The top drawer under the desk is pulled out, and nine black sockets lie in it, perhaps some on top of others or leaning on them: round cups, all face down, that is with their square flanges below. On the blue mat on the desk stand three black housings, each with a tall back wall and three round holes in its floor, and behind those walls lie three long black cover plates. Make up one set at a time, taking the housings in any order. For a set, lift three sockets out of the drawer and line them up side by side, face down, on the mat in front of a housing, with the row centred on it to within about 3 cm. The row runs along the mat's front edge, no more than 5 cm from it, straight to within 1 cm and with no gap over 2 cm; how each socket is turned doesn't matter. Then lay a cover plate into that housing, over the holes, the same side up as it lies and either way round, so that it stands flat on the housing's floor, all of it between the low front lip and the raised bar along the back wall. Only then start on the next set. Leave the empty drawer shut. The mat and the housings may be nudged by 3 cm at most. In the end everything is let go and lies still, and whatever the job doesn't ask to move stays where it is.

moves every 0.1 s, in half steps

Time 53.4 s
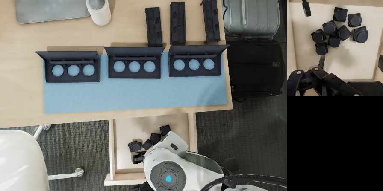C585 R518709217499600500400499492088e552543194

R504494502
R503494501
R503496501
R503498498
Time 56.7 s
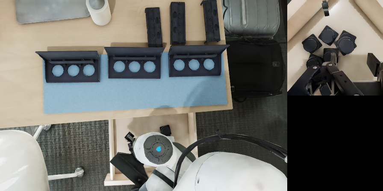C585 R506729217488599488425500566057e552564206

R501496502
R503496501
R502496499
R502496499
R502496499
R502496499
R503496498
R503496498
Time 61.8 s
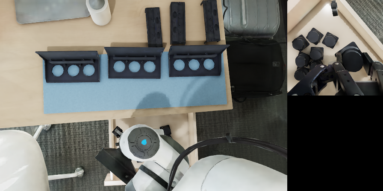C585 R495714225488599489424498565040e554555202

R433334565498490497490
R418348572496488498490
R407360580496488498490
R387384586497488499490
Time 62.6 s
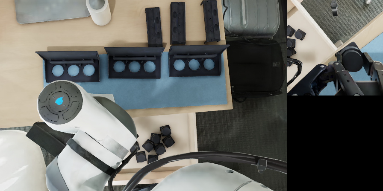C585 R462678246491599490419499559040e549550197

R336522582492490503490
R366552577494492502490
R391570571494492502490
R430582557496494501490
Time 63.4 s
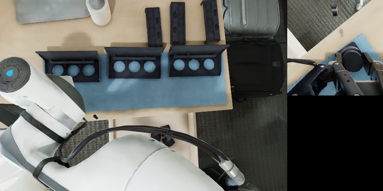C585 R438694255490599487417499556040e532580200

R503522522
R505510521
R505504518
R508504516
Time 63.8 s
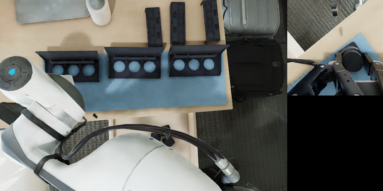C585 R438695256490599487417499556040e532583200

R508504516
R510504515
R507504514
R504504509
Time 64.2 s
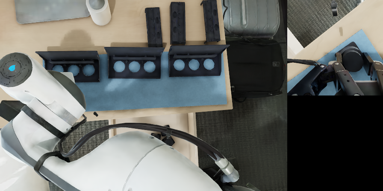C585 R439695258491599486416500555040e532584200

R502504506
R501504502
hold
R502504499
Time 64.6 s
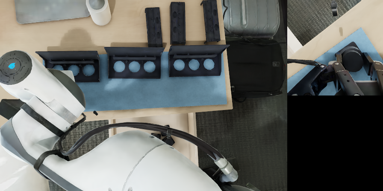C585 R439695258491599486416500554040e531585200

R502504499
R502504499
R502504499
R502504499
R502504499
R502504499
hold
R502504499500502500517
R502504499500502500517
R502504499500502500517
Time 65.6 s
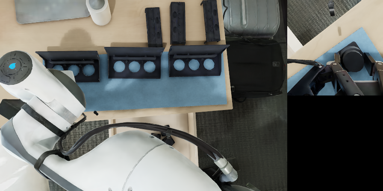C585 R439696258492599486416501554050e531585200

R499500498500502500511
R493490500
R493488500
R494488499
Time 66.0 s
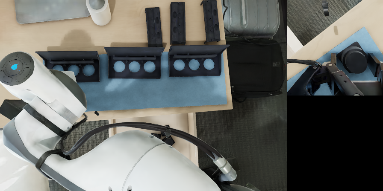C585 R439697258491599486416500555057e531586200

R496490501
R497490499
R497490499
R499490498
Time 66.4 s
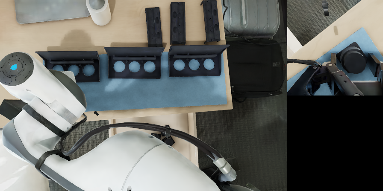C585 R439697258491599486416500555057e531585199

R499492498
R501474497
R502456496
R512432489
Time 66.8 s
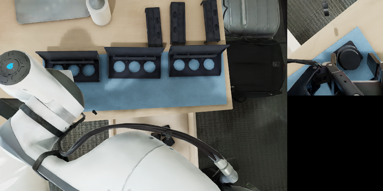C585 R438693259490599488417498555057e532583199

R523412480
R557424452498498497500
R589442428
R629466398499498496500
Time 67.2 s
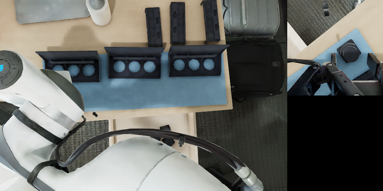C585 R441683257490599489417497555057e536570199

R658480376501498494500
R683496357502496492500
R706518326498494487500
R722556311496492483500
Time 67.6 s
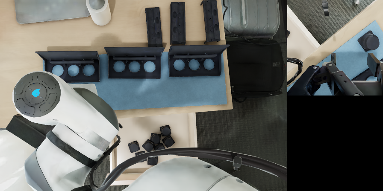C585 R457676250488599495418493557057e547551196

R729582311496490483500
R722604342497490485500
R702602395503494491500
R674600447508496494500
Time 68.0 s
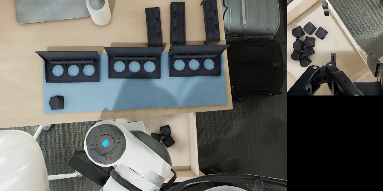C585 R489693229496600492416501554057e554542193

R651604477511496498500
R635610493509494499500
R623622496507494500500
R611628497506494498500
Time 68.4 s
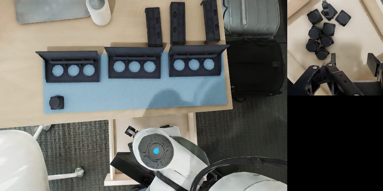C585 R513709228498600497416500554057e555546197

R604632497506494498500
R590624497506492498500
R578614498504492499500
R560596503504492499500
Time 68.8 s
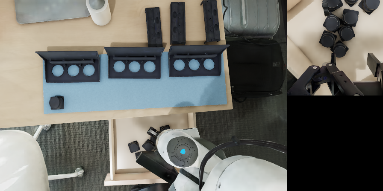C585 R530725227499600499416500554057e552557203

R546584507504492499500
R530566509504492499500
R517552508503490501500
R502536506503490501500
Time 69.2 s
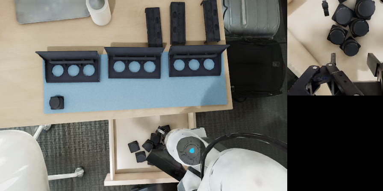C585 R537733227500600500416500555057e549565205

R495524506501490502500
R491518504501490502500
R489514502501492502500
R491514501501492502500
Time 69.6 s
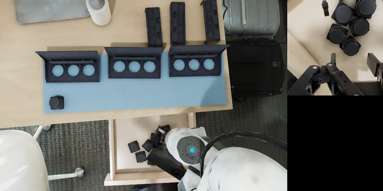C585 R537734228500600501416499554057e549567206

R493514500500492500500
R494514499500492500500
R496512501
R498506501
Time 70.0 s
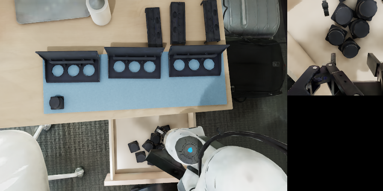C585 R536736228500600501414499552057e548568206

hold
hold
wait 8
R500516507
R500536517
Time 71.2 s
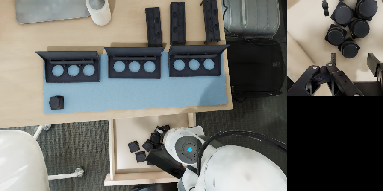C585 R536736228500600501414499551057e548569206

R499562523
R500588524
R501596519
R501596512
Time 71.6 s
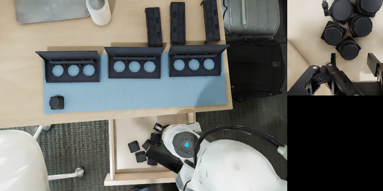C585 R536744231500600501413499550057e548577208

R498582508
R496568508
R493546507
R493530507499506503500
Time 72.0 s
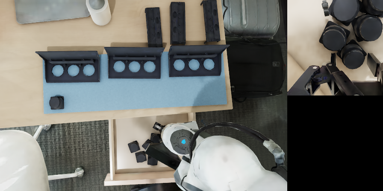C585 R536752231501600501413500549057e547584209

R493518504499506503500
R494514502498506504500
R496512501498506504500
R494512499498506504500
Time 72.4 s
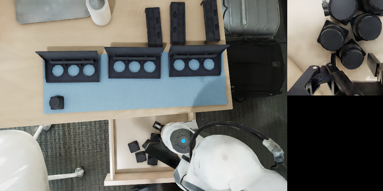C585 R536753232500600501414499550057e548586209

R496512498
R496510498
R497506499
hold
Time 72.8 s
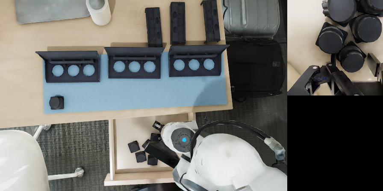C585 R536754232499600501414499552057e549587210

hold
hold
hold
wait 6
R502498499500500500460
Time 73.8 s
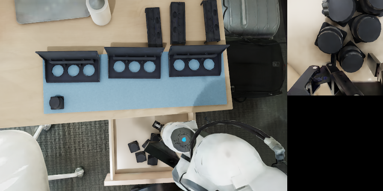C585 R535755232499600501414498552055e549587210

R502498499500500500460
R502498499500500500460
R502498499500500500460
R502498499500500500460
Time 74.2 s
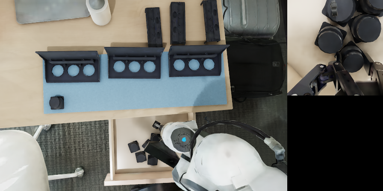C585 R535754232499600501414498552041e549587210

R502498499500500500460
R502498499500500500460
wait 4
R502478499
R503456498
R503414491
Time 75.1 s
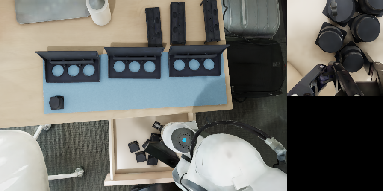C585 R535753232498600501415498552041e549584210

R502376484
R479348476
R455332470499502498490
R418330468498504497490
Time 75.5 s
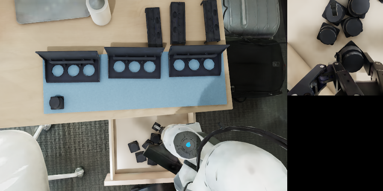C585 R532735231497600501415497552041e550568206

R389334469498506497490
R372340476498510497490
R368346481499512496490
R371352484499514496490
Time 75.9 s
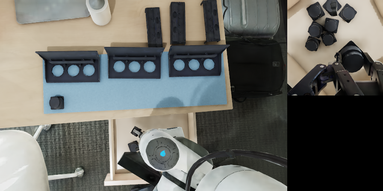C585 R512713228497600500416498554041e551549197

R373354487499514496490
R371360495501516497490
R366364506499516498490
R358382536500516500490
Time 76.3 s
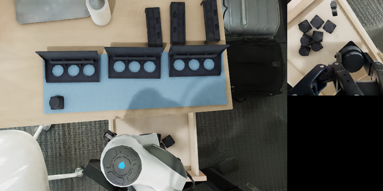C585 R492692226498600499418499557041e551538188

R350398561500516500490
R347430594500518500490
R345458617500518500490
R351492630498518501490
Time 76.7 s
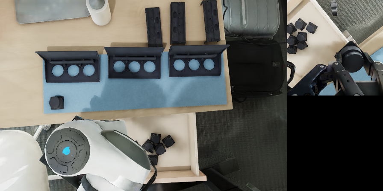C585 R473678238499600500421499561041e548539187

R356518637496516501490
R374550624496516501490
R391572613497514502490
R418588582498510501490
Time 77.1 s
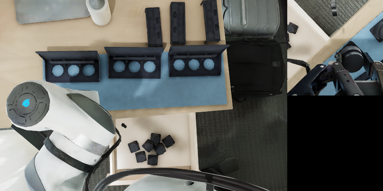C585 R459680254498600499424500565041e541552194

R439594556500508500490
R459584535
R470570523
R475550520
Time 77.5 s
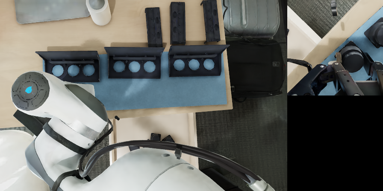C585 R455692257498600497425501567041e536564198

R479534519
R482520520
R484512518
R485510517
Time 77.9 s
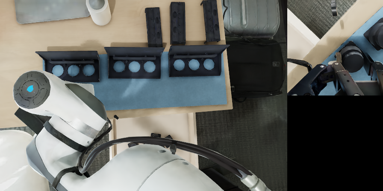C585 R454694258498600497426500567041e535567198

R486510515
R488510511
R492510506
R495506503
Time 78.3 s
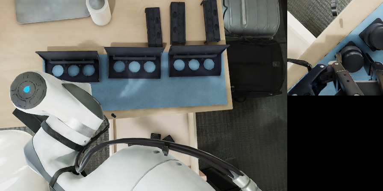C585 R452695259498600499425499566041e534569198

hold
hold
R504500499
R506500498
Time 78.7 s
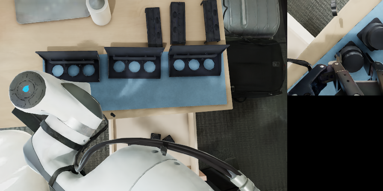C585 R452695259498600499426499567041e534570198

R505500497
R505500497
R503500498
R503500498
R503498498
R503498498
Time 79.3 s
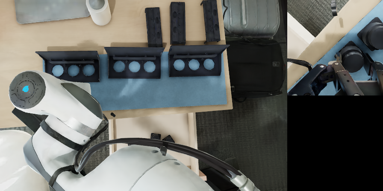C585 R452696259498600499426499567041e534570198

R503498498498500501517
R503498498498500501517
R503498498498500501517
R502498499498500501510
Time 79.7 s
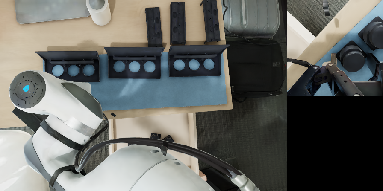C585 R453696260499600499426500567057e534570198

hold
R498498497
R497498495
R497498495
R498498497
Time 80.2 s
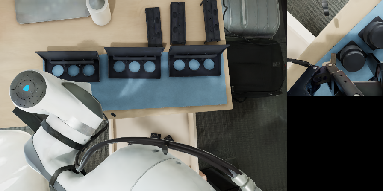C585 R453696259499600499426500568057e534569198

hold
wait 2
R500478500
R500458500
R509428492
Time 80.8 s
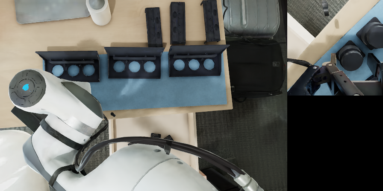C585 R452693260498600499426499568057e535568198

R520406484
R552416455501500502500
R581434431502504506500
R620466402502506511500
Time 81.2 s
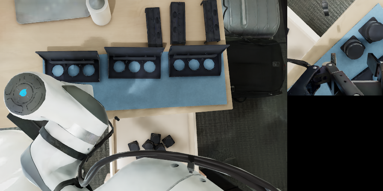C585 R456683256496600500426497567057e540556195

R648488383503510515500
R668514377503512512500
R676530378502512511500
R673552395503512505500
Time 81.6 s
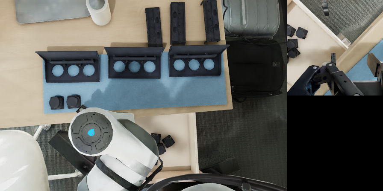C585 R478688239490599500428492569057e550542192

R666568417504512499500
R654586442505512497500
R641598458507512496500
R631608469507510496500
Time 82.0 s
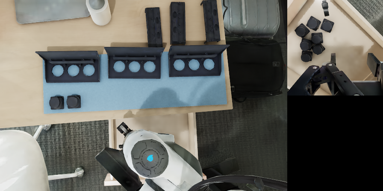C585 R504701228492600501432494573057e553542192

R622620473507510496500
R614624476505508497500
R612628480505508497500
R600618488507506496500
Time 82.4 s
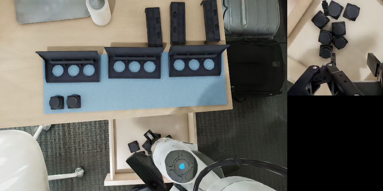C585 R524718221494600501435496576057e548551198

R592610493507506496500
R572592499507502496500
R557578505505502497500
R537558516506500498500
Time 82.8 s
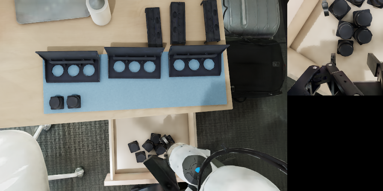C585 R537731216497600501438497578057e545563202

R526544524508500497500
R512530528507498500500
R503520529507498500500
R497514531507496500500
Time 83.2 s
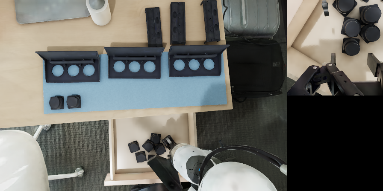C585 R539734216497600501438497579057e545567204

R497512531507496500500
R497510531507496500500
R497510528507496500500
R499510523506498498500
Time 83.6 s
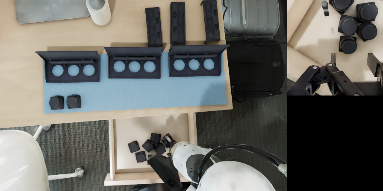C585 R539734218497600503438496578057e544568204

R497510514
R497506507
hold
hold
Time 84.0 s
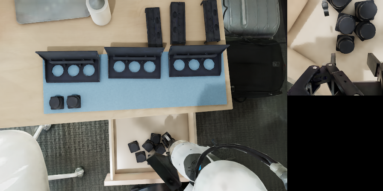C585 R539736220497600504436495577057e542569203

hold
hold
hold
hold
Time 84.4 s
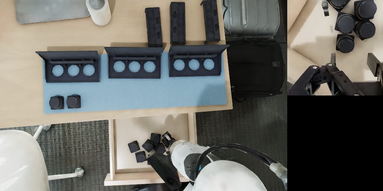C585 R539736220497600504437495578057e542570203

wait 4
R499518498497500499500
R499540498
R497566499495498496500
R497588502492498496500
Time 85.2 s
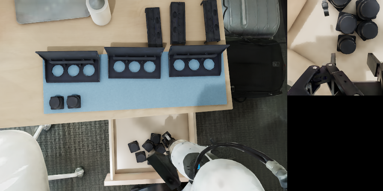C585 R539739219498600504437496578057e542573204

R494594502493500497500
R493592504
R495578503
R496566505
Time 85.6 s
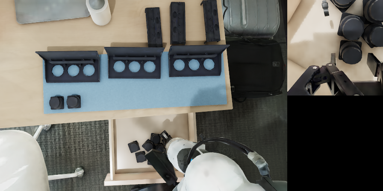C585 R539749219500600502437498577057e541582205

R496546505
R496530505
R495520503
R497514502
